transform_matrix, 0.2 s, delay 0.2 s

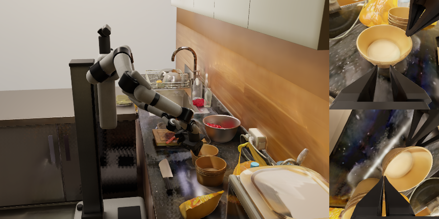R 413 -380 80, 17 14 -97, 74 64 22, 2. L 433 -266 44, 40 -77 -50, -89 -46 0, 30. Camera 61 -1807 846, 13 93 -34, 99 -14 0
right matrix: -0.653 0.738 0.171 0.413 0.758 0.637 0.142 -0.380 -0.004 0.223 -0.975 0.080; gripper: 0.002
left matrix: 0.231 -0.885 0.403 0.433 -0.445 -0.465 -0.765 -0.266 0.865 -0.003 -0.501 0.044; gripper: 0.030

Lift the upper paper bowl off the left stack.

right matrix: -0.652 0.739 0.171 0.407 0.759 0.636 0.142 -0.383 -0.003 0.222 -0.975 0.122; gripper: 0.000
left matrix: 0.231 -0.887 0.400 0.430 -0.445 -0.462 -0.767 -0.275 0.865 -0.001 -0.502 0.043; gripper: 0.029
